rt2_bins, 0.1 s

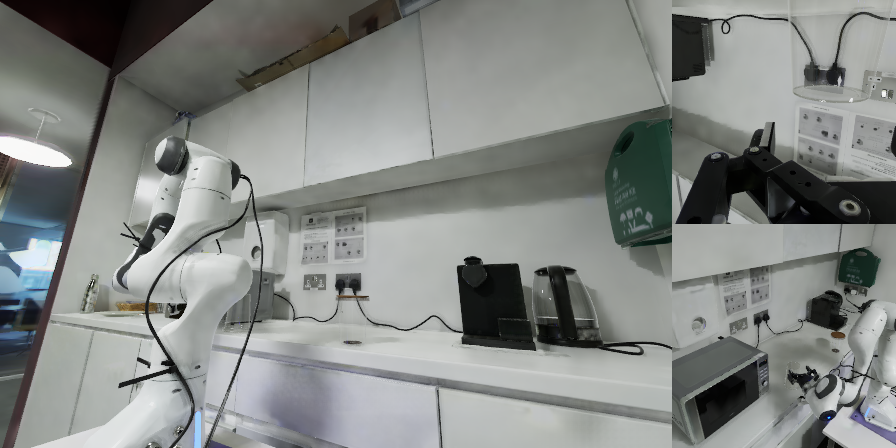R 335 310 554, 85 -53 -5, 53 85 -1, 88. Camera -365 -583 530, 83 49 26, 50 -86 2

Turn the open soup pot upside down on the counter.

1 128 128 128 128 128 128 0
